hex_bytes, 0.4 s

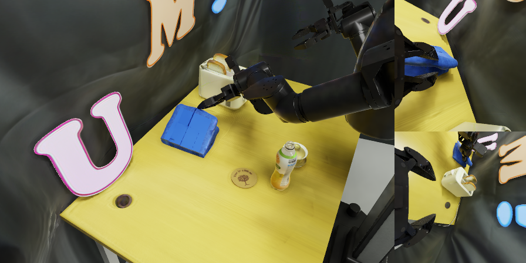R 425 626 1286, -82 57 11, 14 0 99, 92. L 18 762 999, -83 56 6, 41 53 74, 33. Camera 874, 0 67 74, 100 0 0

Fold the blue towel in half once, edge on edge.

80080080080080080000082E7C56BF7C58027B994C
